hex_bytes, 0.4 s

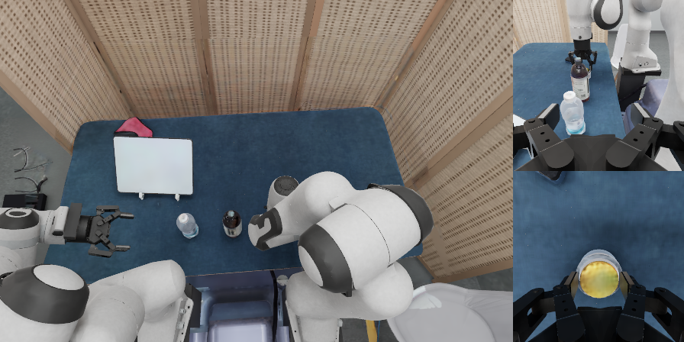R 97 1095 352, -1 100 -1, 6 -1 -100, 52. L -353 889 255, 91 42 6, 7 0 -100, 85. Camera 1149, 2 89 46, 100 -2 0

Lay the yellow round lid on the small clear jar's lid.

8067E9728800800800209800800800800800800000
